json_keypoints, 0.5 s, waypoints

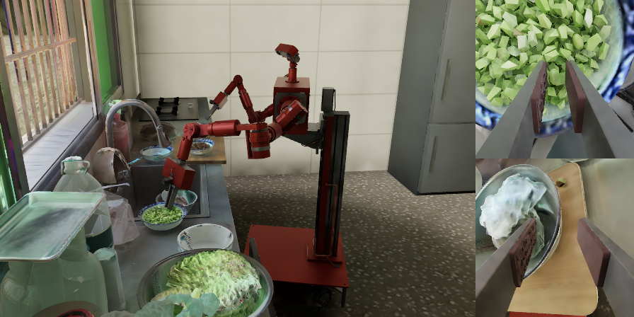R 565 -344 143, 57 37 -73, 10 -92 -39, 35. L 484 708 69, 25 23 -94, 67 -74 0, 15. Base. Head 31 46. Camera 12 2093 784, 14 -93 -34, -99 -15 0
{"right": {"points": [496.0, -388.6, 230.6, 562.1, -318.5, 154.0, 567.7, -368.8, 132.5]}, "left": {"points": [453.9, 680.8, 181.5, 495.8, 695.1, 68.6, 472.6, 720.9, 68.6]}, "base": [0.0, 0.0, 0.000], "head": [0.548, 0.799]}

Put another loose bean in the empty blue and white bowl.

{"right": {"points": [495.6, -388.4, 230.1, 562.1, -318.7, 153.6, 567.4, -368.3, 132.3]}, "left": {"points": [453.8, 680.8, 179.5, 495.2, 695.7, 66.6, 473.2, 720.3, 66.6]}, "base": [0.0, 0.0, -0.002], "head": [0.548, 0.796]}
